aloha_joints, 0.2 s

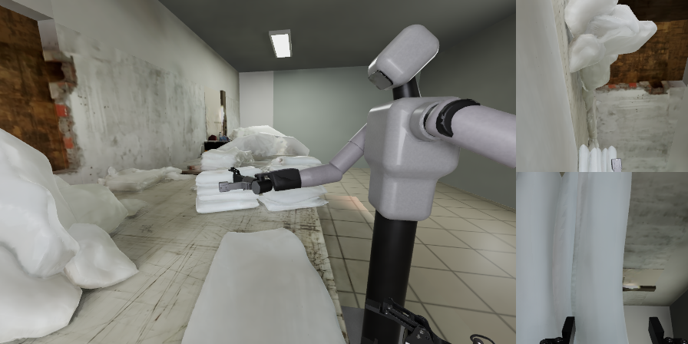R joints 42 -9 -19 -38 -70 60 -15, 688 -242 177, 74 -67 -2, 1 -1 100, 65. L joints 57 39 -33 -75 -100 48 -67, 219 482 110, 91 -42 0, 0 0 100, 70. Camera 350 794 426, 18 -96 -20, -98 -18 0
[0.989, 0.685, -0.569, -1.315, -1.753, 0.838, -1.161, 1.00, 0.739, -0.154, -0.328, -0.662, -1.229, 1.042, -0.258, 0.92]

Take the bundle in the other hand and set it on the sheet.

[0.989, 0.685, -0.569, -1.315, -1.753, 0.838, -1.161, 1.00, 0.773, -0.155, -0.305, -0.605, -1.207, 1.015, -0.291, 0.94]
